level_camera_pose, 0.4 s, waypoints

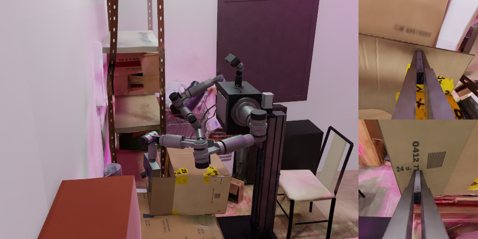R 141 872 1664, 6 34 -94, -99 -9 -10, 0. L -152 930 1489, -9 99 5, -35 -8 93, 0. Camera 1033, 0 34 94, 100 0 0
R535718666506534406401491490000 L462733622491599505465492593000

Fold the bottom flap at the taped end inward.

R538719661507534406401491489000
